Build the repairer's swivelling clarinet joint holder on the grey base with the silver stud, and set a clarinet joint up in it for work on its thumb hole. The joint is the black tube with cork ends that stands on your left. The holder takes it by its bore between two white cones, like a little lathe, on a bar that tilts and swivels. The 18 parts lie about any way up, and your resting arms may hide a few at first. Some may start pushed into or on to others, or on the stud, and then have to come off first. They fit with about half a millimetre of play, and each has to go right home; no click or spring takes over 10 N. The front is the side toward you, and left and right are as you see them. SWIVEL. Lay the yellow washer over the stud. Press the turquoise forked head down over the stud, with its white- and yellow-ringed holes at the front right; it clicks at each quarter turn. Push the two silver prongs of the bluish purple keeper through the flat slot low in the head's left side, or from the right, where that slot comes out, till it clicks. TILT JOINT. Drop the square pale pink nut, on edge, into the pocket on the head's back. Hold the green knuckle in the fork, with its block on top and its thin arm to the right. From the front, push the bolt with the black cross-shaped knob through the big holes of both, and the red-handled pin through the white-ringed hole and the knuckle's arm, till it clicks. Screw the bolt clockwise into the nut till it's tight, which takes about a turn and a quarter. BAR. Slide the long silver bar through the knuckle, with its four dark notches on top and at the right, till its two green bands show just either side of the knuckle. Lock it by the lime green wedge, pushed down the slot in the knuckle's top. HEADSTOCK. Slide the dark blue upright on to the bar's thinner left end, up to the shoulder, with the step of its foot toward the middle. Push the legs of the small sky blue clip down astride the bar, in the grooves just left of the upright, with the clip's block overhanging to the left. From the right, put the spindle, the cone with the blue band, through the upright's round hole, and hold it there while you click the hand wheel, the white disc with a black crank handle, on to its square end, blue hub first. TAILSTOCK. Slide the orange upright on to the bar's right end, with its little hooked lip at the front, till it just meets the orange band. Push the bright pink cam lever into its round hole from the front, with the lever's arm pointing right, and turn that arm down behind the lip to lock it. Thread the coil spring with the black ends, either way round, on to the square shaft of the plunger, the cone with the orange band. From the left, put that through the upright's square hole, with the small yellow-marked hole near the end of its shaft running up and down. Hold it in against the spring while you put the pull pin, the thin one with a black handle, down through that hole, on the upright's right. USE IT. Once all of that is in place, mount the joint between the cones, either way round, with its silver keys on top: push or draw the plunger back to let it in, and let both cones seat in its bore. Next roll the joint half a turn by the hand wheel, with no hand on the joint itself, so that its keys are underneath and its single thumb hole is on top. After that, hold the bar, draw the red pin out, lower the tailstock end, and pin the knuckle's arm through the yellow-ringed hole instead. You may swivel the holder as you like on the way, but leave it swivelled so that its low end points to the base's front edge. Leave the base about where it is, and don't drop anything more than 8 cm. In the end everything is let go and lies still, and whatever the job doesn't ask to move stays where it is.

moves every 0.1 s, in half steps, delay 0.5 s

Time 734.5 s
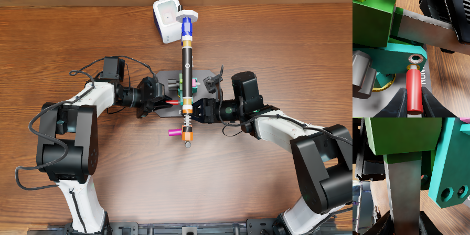C572 R505704319409540508541587526024 L495710329591542504505499400014

R489494488502492504490 L535482495503510492490
R489492488502492504490 L537484496502510494490
R489494488502492504490 L536484498503510495490
R489494488502492504490 L537486499505510496490
R489492488502492504490 L536488500505510496490
R489492488502492504490 L536488500505510496490
R489492488502492504490 L536488500505510496490
R489494488502492504490 L536488500505510496490
R489492488502492504490 L536488500505510496490
R489494488502492504490 L536488498505510496490
R489492488502492504490 L536488498505510496490
R489494488502492504490 L536488498502510497490
R489494488502492504490 L536488498502510497490
R489494488502492504490 L536488500505510496490
R489494488502492504490 L537486503507510497490
R489492488502492504490 L537486506507510497490
R489494488502492504490 L536486508508510498490
R489492488502492504490 L536486510511508498490
R489494488502492504490 L537484513511508498490
R489494488502492504490 L535484512510508500490
R489492488502492504490 L531484511508508498490
R489494488502492504490 L528484512508506498490
R491494489502494504490 L528484512508506498490
R491494489502494504490 L529484510508506498490
R491494489502494504490 L529484510508506498490
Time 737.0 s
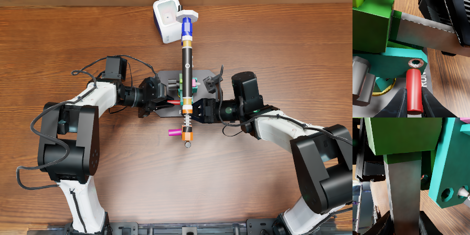C572 R504704319409540508541587526024 L496710329591542504503501400014

R491494489502494504490 L529484510508506498490
R491494489502494504490 L529486510508506498490
R491494489501494503490 L529486510508506498490
R493496493 L523488509506506499490
R495496494502496501490 L517490507506504499490
R496496495 L513492506503502499490
R498498499502498501490 L508494506
R502498501500500500490 L502496504502500501490
R505500503 L498498503502498501490
R504500505 L498498503
R504500505500500500523 L499498502500498500527
R504498505500502500523 L501498503500498500527
R504498505500502500519 L499498504500498500520
R507500507 L498502511
R509500508 L497506512501498506500
R509500508 L497506512501498506500
R508500506 L497506512501498506500
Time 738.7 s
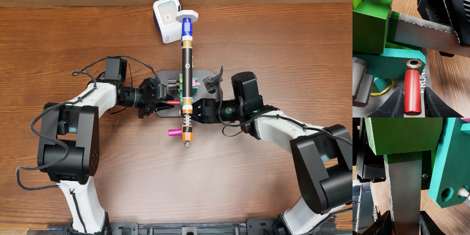C572 R504704319409540508541587526036 L496710328591541504503502400030

R507498505 L497504512501498506500
R507498505 L498502511
R507498505 L498500511
R505498503 L498500506
R503498502
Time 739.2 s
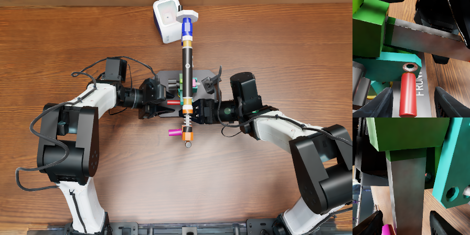C572 R504704318409540507541587527045 L497709328592540503503501400040

R503498502
hold
hold
hold
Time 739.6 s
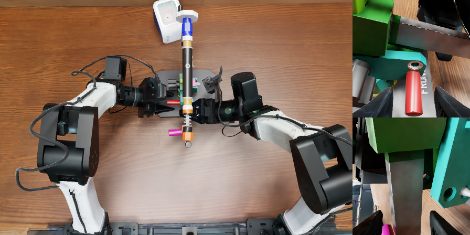C572 R504704319409540508541587526045 L496709329591542504503503400040

hold
R507496500 L486496500
R516494499 L471490500
R524486500 L449476504504498501500
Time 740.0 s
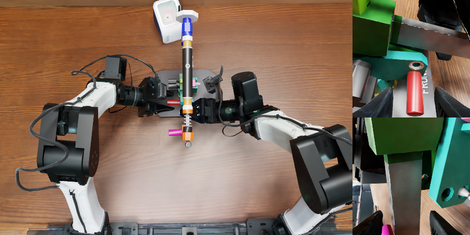C572 R504704319409540508541587526045 L496709329591542504503503400040

R528478498506496502500 L430466510510494500500
R543454493511500502500 L425448514513488499500
R558432493513504502500 L427430515517482500500
R563416485517510504500 L430412513517476500500
R560414476515514503500 L431408509514472500500
R558426457509518501500 L432420493504468498500
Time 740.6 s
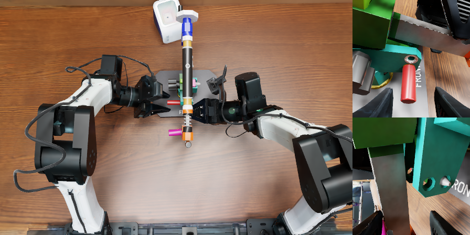C572 R508705318410542507543588521045 L492708328590543502504496400040

R558438450504522501500 L435434482495466497500
R550456452502524501500 L447454478492470497500
R540474459497522501500 L462468481493478495500
R531490465493520500500 L474484485494484498500
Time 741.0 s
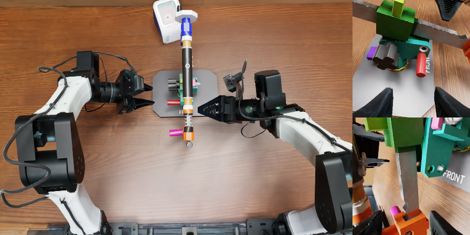C572 R518695318410542514544587521045 L480698331589543514515503401040

R526500472491518499500 L479492485494486498500
R521504480494514498500 L483496486497490498500
R517508482494512498500 L486498488498492499500
R516512484494512498500 L492502490
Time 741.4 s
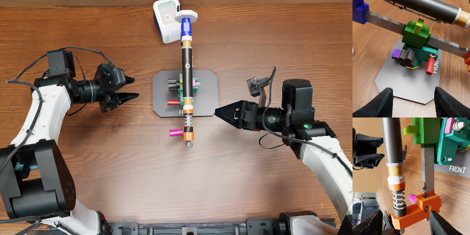C572 R527683311412539526545587521045 L471686330586542529530505405040

R514512483492512497500 L493504488
R516510484494510498500 L493504488
R516510484494510498500 L493504488
R516512484494510498500 L496502492
